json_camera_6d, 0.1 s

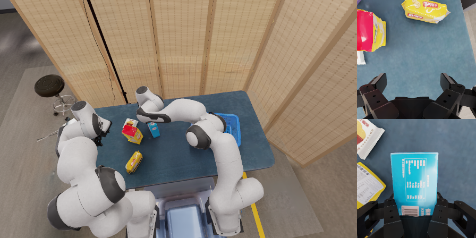R -203 11 1344, 3 55 84, 90 -37 21, 44. L -446 116 1119, 3 54 84, -24 82 -52, 85. Camera 1261, -2 -55 -84
{"right": {"position": [-0.203, 0.011, 1.344], "rotation": [-0.429, -0.748, 0.507, 0.903, -0.374, 0.213], "gripper": 0.044}, "left": {"position": [-0.446, 0.116, 1.119], "rotation": [0.971, 0.187, -0.151, -0.240, 0.819, -0.522], "gripper": 0.085}}

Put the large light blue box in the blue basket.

{"right": {"position": [-0.201, 0.009, 1.339], "rotation": [-0.429, -0.748, 0.506, 0.903, -0.373, 0.214], "gripper": 0.005}, "left": {"position": [-0.446, 0.116, 1.119], "rotation": [0.970, 0.189, -0.152, -0.241, 0.818, -0.522], "gripper": 0.085}}
